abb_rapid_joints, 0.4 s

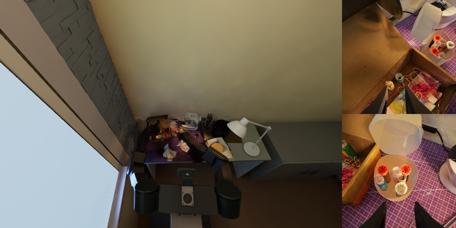R joints -47 12 64 -74 -46 -20 40, 580 25 83, 65 40 -64, 52 -85 0, 33. L joints 37 -24 -15 69 36 -33 -54, 601 209 123, 60 -47 -65, -62 -79 -1, 21. Camera -95 61 1216, 63 3 -78, 3 -100 -2
T_ROB_R: MoveAbsJ [-46.9,12.2,63.9,-73.9,-46.3,-20.0,39.9], vmax, fine, tool0;
T_ROB_R: g_MoveTo 33.5;
T_ROB_L: MoveAbsJ [36.9,-23.8,-15.3,68.8,35.6,-32.6,-53.7], vmax, fine, tool0;
T_ROB_L: g_MoveTo 21.1;

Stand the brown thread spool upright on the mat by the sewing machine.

T_ROB_R: MoveAbsJ [-47.7,10.9,63.9,-70.3,-46.4,-18.0,37.9], vmax, fine, tool0;
T_ROB_R: g_MoveTo 34.7;
T_ROB_L: g_MoveTo 21.3;
